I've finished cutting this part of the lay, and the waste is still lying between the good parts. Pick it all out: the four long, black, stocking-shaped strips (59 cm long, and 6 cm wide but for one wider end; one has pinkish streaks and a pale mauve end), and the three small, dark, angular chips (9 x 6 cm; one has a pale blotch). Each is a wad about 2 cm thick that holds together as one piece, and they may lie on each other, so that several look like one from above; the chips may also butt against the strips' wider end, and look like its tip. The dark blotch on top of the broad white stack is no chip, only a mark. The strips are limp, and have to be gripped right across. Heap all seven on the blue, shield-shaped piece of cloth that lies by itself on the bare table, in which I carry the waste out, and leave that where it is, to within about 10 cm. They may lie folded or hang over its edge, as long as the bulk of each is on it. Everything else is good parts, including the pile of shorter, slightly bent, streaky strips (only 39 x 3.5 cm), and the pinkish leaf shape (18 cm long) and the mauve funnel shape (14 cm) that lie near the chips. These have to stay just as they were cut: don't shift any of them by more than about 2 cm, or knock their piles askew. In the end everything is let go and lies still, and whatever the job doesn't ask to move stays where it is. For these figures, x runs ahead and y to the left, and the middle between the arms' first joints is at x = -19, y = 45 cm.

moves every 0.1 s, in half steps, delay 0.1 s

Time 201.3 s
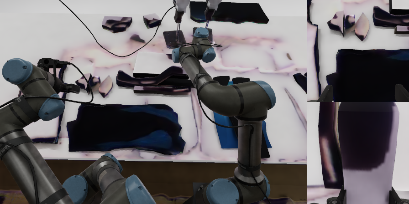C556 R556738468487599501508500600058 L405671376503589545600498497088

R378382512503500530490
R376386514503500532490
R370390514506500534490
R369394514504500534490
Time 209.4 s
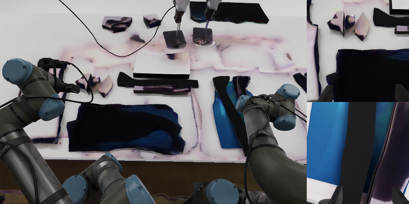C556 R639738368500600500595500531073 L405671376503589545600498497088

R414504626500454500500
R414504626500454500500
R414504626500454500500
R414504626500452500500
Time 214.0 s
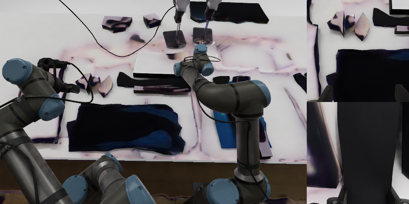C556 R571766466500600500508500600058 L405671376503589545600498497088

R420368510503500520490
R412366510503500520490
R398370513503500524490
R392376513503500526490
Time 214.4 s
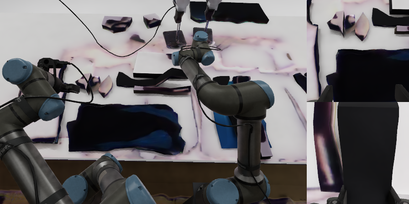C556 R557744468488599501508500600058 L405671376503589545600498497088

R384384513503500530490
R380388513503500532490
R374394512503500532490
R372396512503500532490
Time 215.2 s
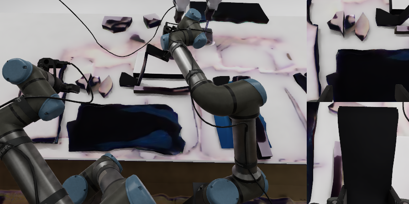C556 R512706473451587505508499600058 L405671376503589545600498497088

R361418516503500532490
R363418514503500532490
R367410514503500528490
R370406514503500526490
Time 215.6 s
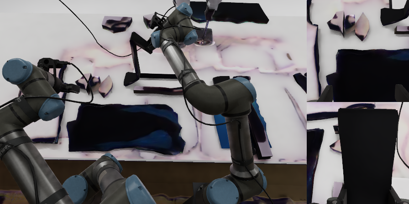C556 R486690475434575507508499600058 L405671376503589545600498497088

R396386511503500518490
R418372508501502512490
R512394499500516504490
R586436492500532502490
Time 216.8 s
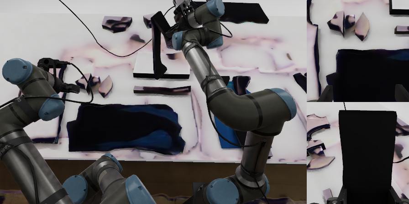C556 R522664472441567545559498581058 L405671376503589545600498497088

R660494491500542500490
R662494493502542500490
R660492497500540500490
R662492499500538500490
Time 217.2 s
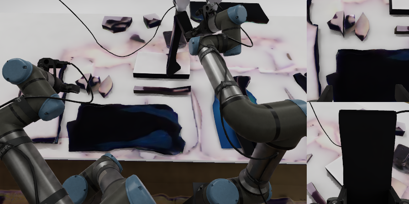C556 R552664471455567558578498563058 L405671376503589545600498497088

R662492503500538500490
R662494505502536500490
R661492509502536500490
R661492513502534500490
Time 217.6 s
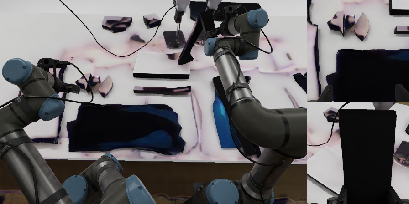C556 R581664471470567568590498543058 L405671376503589545600498497088

R661492517500534500490
R661494519500534500490
R656504497498532500490
R649518477496530500490
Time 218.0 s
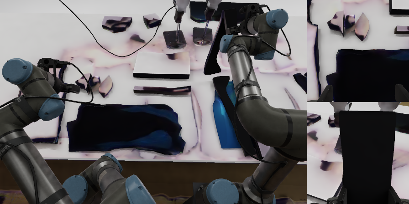C556 R610663474485567573597498522058 L405671376503589545600498497088

R609542425492520498490
R569554391488512499490
R530566361486504499490
R520564361488502499490
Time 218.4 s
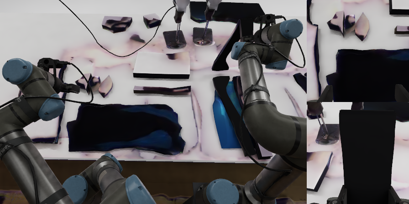C556 R629671460494572569599498510058 L405671376503589545600498497088

R512568357486500499490
R512568359486500499490
R512568359480500499490
R512570359478500497490
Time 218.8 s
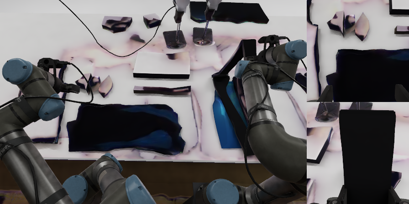C556 R631685434495578562599499510058 L405671376503589545600498497088

R514570359472500497490
R514574359470500497490
R512576361470500497490
R512580361470500497490
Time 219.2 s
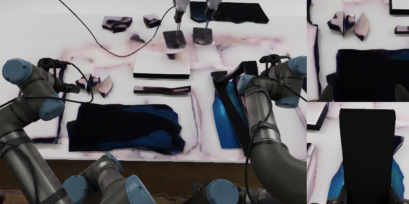C556 R633699408496588547599499511058 L405671376503589545600498497088

R512584365470500497490
R512588369470500497490
R510592371472500497490
R510594371472500497490
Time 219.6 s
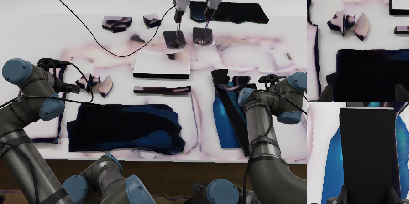C556 R635715384497596529599499511058 L405671376503589545600498497088

R510600375472500497490
R511604381472500497490
R509612391476500497490
R509620397478500499490
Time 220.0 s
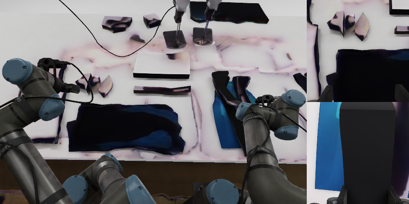C556 R637733361499599512599500511058 L405671376503589545600498497088

R508620416482500499490
R507618428484500499490
R504594454492500498490
R503576470
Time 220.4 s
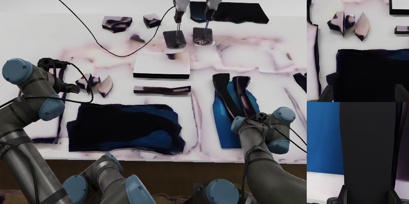C556 R638755346500600501599500511058 L405671376503589545600498497088

R504538490500500500515
R502518496500500500515
R502500500500500500515
R500500500500500500508
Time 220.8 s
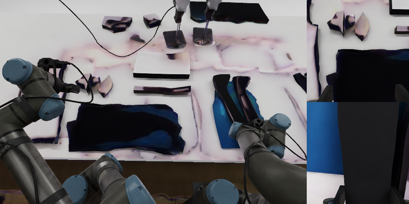C556 R638762344500600500599500511069 L405671376503589545600498497088

hold
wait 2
R500472500 L499514522498510502500
R500446500 L498530544494522506500
R508402502 L496554578490540510500
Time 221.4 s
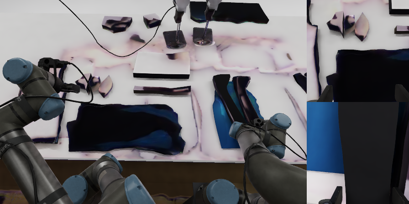C556 R638760343500600500599500511073 L405673378504589544600499494088

R516378499 L492566596489548513500
R560378491500506500500 L491574609487556515500
R597398482500510500500 L491574609487556515500
R637434476500512500500 L493574606485558515500
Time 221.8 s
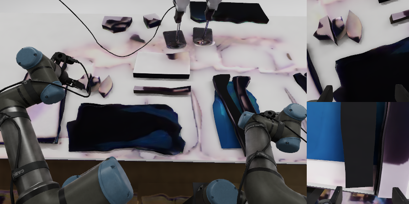C556 R644740343500600500600500509073 L404685395509593536593505464088

R645456473500510500500 L493572604487556515500
R647474473500510500500 L493570604487558515500
R639476474500512500500 L493572604487558515500
R609480481500510500500 L491572605485558515500
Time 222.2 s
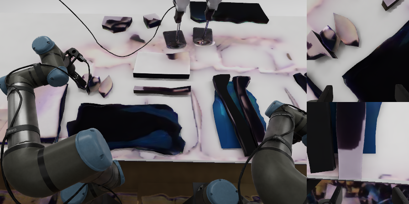C556 R670731338500600500600500502073 L402698414511597523573508433088

R583486486500506500500 L491572605487558515500
R540494492 L491572605487556515500
R516498495 L493574606487558515500
L493578610485556515500
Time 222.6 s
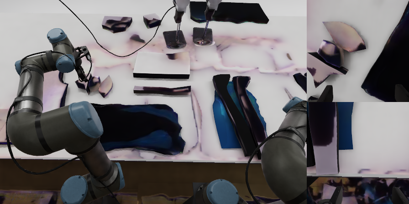C556 R684729336500600500600500499073 L401711434508599511543507410088

L491582615485558515500
L491594607489546513500
L492604596492536508500
L495592566496516504500
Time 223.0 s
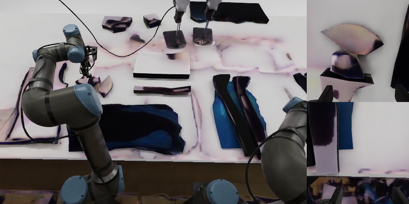C556 R684729336500600500600500499073 L399726454501600501511501401088

L496574546498508502500
L499538520
L500518510
hold
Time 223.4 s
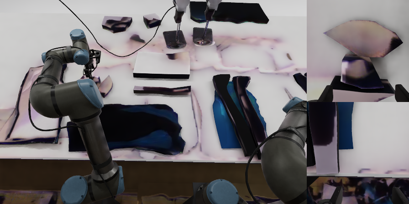C556 R684729336500600500600500499073 L398738462500600500506500400088

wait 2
L500528502
L500554502500498500500
L500582504500496500500
L500592504
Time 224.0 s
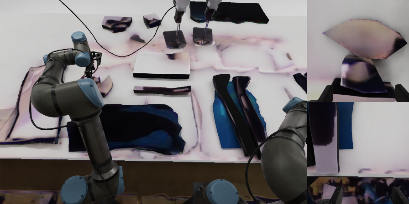C556 R684729336500600500600500499073 L398744462500600500506500400088

L500580502
L500560500
L500550498
L500556500
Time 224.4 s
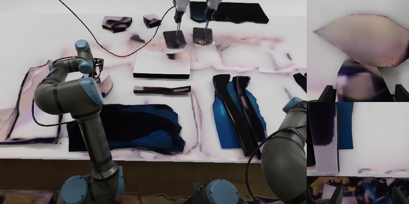C556 R684729336500600500600500499073 L398757463500600500508500400088

L502548498
L500536500
L500518498500498500460
L500510500500498500460
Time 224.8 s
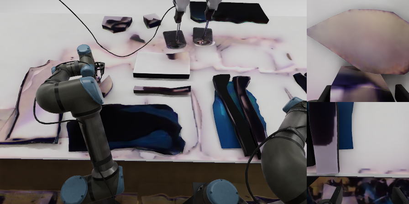C556 R684729336500600500600500499073 L399765463500600500508500400087

L500502498498498500460
L500502500498500500472
L500502500500500500474
L500502500500500500474
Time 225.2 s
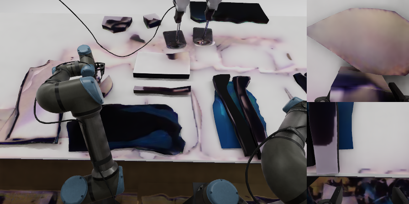C556 R684729336500600500600500499073 L398765463500600500508500400073

L500502498500500500474
hold
hold
hold
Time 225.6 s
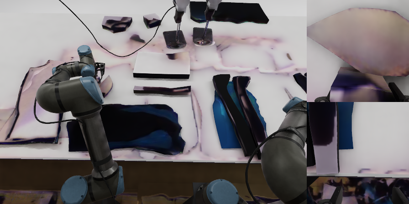C556 R684729336500600500600500499073 L399766462500600500508500400073

hold
L500474500
L500450500
L504406502
L508380502
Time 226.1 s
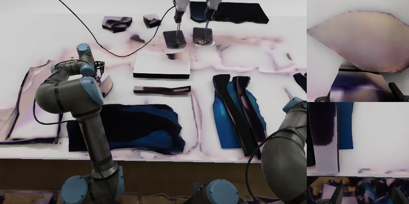C556 R684729336500600500600500499073 L399761462500600499508499400073

L545380484
L581400466
L618448447
L629478440500498500490
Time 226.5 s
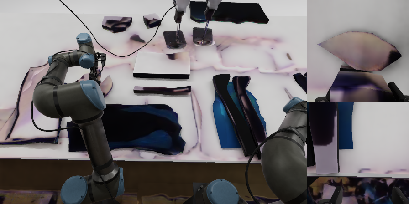C556 R684729336500600500600500499073 L408742458500600500508500400073

L639500436
L639500436500496500490
L639500436
L639502436
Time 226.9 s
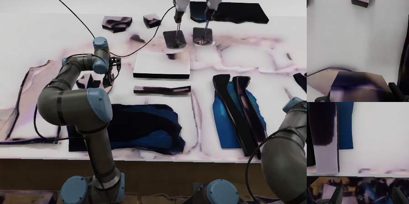C556 R684729336500600500600500499073 L433741447500600499510499400072

L639500436502498500490
L637502436
L639500436500496500490
L639500436
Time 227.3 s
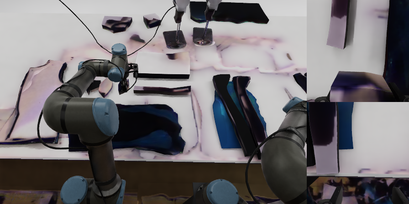C556 R684729336500600500600500499073 L458741435500600500511500401072

L639500436
L637502434502498500490
L639502436
L639502434
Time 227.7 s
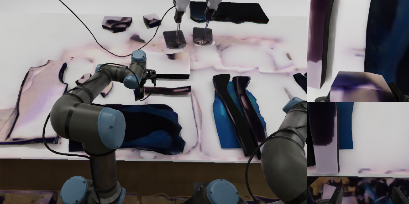C556 R684729336500600500600500499073 L484742423500600500512500401072

L639502436500498500490
L639504436
L639504436500496500490
L639504436
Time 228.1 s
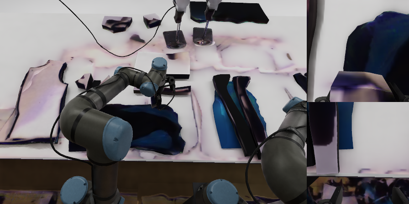C556 R684729336500600500600500499073 L509742411500600500514500401072

L639504436
L639504436500498500490
L639504436
L639504436
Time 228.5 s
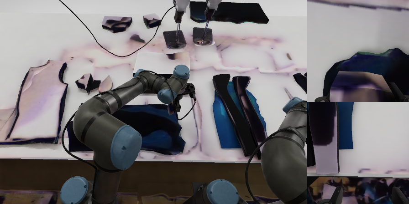C556 R684729336500600500600500499073 L535743399500600500515500401072

L639504436498498500490
L639504434
L639506434500496500490
L639506434
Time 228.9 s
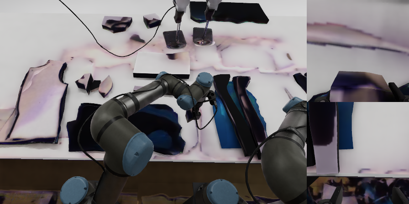C556 R684729336500600500600500499073 L560743387500600500516500401072

L639506434
L639504436500498500490
L639510436
L639514436498496500490
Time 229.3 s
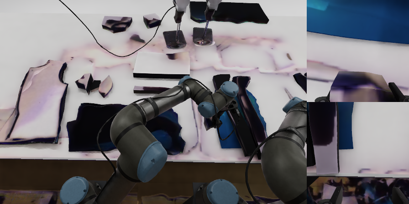C556 R684729336500600500600500499073 L586744375500600501517501402072

L632542444
L622568454
L585594472
L555596483
